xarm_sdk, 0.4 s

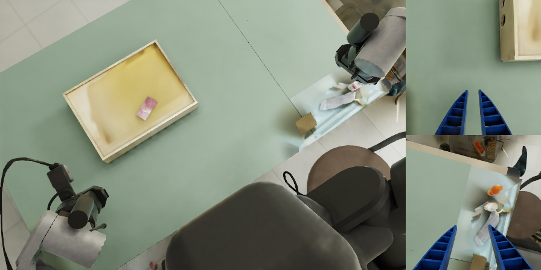R 226 -546 110, 6 -25 -97, -97 -26 1, 52. L 325 229 90, 37 0 -93, 0 -100 0, 17. Camera 153 -23 983, 16 -10 -98, -54 -84 0
right.set_servo_cartesian([225.7, -545.9, 109.8, 179.2, -15.0, -74.7])
right.set_gripper_position(435)
left.set_servo_cartesian([324.9, 228.9, 90.3, 180.0, -21.6, 0.2])
left.set_gripper_position(145)

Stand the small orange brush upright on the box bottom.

right.set_servo_cartesian([206.6, -588.8, 103.7, 179.7, -15.4, -83.1])
right.set_gripper_position(430)
left.set_servo_cartesian([324.8, 228.7, 90.3, 179.9, -21.7, 0.2])
left.set_gripper_position(147)
